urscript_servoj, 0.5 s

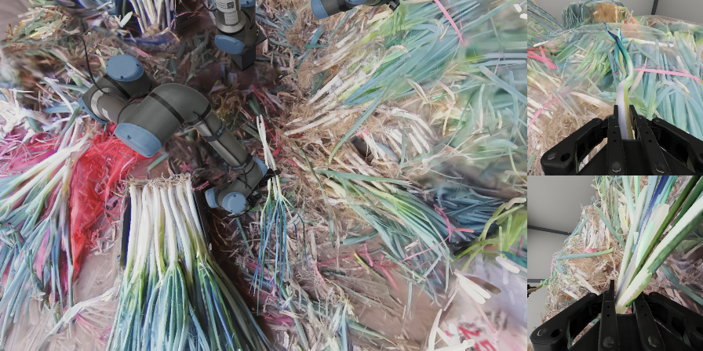R joints -76 -144 -85 -166 213 -132, 615 -16 145, 22 92 -31, 12 -34 -93, 22. L joints -53 -88 -118 -22 132 -37, 406 631 522, 0 83 -56, 100 1 0, 21. Camera 779 -277 1342, -16 17 -97, 62 79 4
servoj([-1.3225, -2.5122, -1.4904, -2.8886, 3.7089, -2.3085]) # right
rq_move(192) # right
servoj([-0.9221, -1.5332, -2.0677, -0.3783, 2.2953, -0.6501]) # left
rq_move(195) # left

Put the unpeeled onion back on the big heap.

servoj([-1.3119, -2.5244, -1.4503, -2.9915, 3.7393, -2.3172]) # right
rq_move(36) # right
servoj([-0.9224, -1.5306, -2.0623, -0.3931, 2.2942, -0.6514]) # left
rq_move(80) # left
